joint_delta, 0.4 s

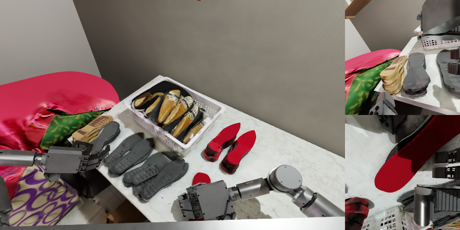R joints -99 80 -128 105 75 -61 65, 257 -111 29, 35 3 -94, -25 -96 -13, 72, tips -59 -52 145, -80 -135 144, -55 -152 142, -6 -90 64. L joints -93 -74 -129 89 -73 -118 -11, 450 389 118, 81 33 -48, 33 -94 -9, 129, tips -61 47 147, -95 192 126, -73 218 119, -11 105 32. Torso joints 15. Base. Camera 58 -2 733, 69 -1 -72, -2 -100 -1

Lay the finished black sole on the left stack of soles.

R500502502491505500491473t501488493i502503499m515531485 L500500500500500500500501t500500500m500500500r500500500 B500500500
